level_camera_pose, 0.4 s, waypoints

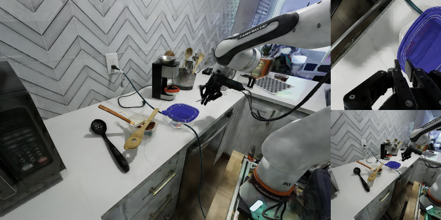R 230 365 678, -29 96 -2, -96 -29 -3, 16. Camera 488, 3 53 85, 100 -5 0
R558591420471596498404471497016

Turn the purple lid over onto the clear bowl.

R559595422436576491424435494054
